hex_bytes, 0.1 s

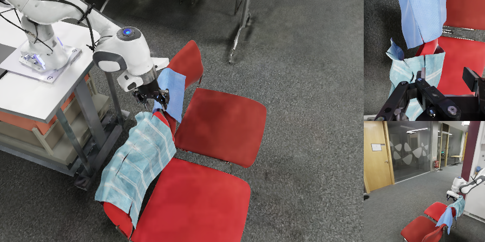R -95 869 713, 19 98 -2, 96 -19 -22, 64. Camera 1705, 0 80 60, 100 0 0

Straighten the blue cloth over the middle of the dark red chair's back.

8318198028038007DD46A
